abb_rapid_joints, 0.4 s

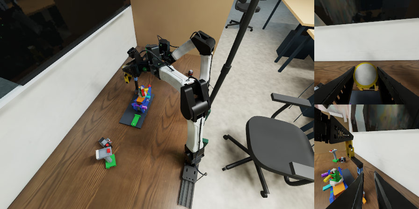R joints -13 101 53 49 -64 -5, 451 -199 250, 63 77 0, 77 -63 9, 23. L joints -44 108 95 -8 -44 -11, 471 -36 318, 97 4 -25, 2 -100 -7, 45. Camera 117 508 782, 19 -59 -79, -95 -31 0
T_ROB_R: MoveAbsJ [-13.4,101.4,53.2,49.2,-64.0,-4.7], vmax, fine, tool0;
T_ROB_R: g_MoveTo 23.1;
T_ROB_L: MoveAbsJ [-43.6,108.0,95.1,-8.0,-43.9,-11.0], vmax, fine, tool0;
T_ROB_L: g_MoveTo 45.2;

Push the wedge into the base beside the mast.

T_ROB_R: g_MoveTo 23.4;
T_ROB_L: MoveAbsJ [-43.8,109.0,96.6,-8.0,-44.3,-10.4], vmax, fine, tool0;
T_ROB_L: g_MoveTo 33.8;
